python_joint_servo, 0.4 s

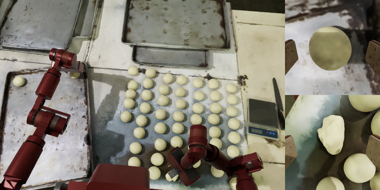R joints 146 -80 -129 -116 76 134 -44, 197 -186 75, -8 11 -99, 78 63 0, 73. L joints 13 96 -75 -18 -9 76 -11, 691 389 42, 32 1 -95, 1 -100 -1, 74. Camera 22 -39 1114, 46 3 -89, 9 -100 2
right.servo_j([2.542, -1.390, -2.251, -2.023, 1.325, 2.339, -0.765])
right.gripper.move(0.073)
left.servo_j([0.231, 1.681, -1.312, -0.319, -0.159, 1.335, -0.196])
left.gripper.move(0.074)

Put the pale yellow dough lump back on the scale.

left.servo_j([0.233, 1.664, -1.312, -0.503, -0.162, 1.507, -0.218])
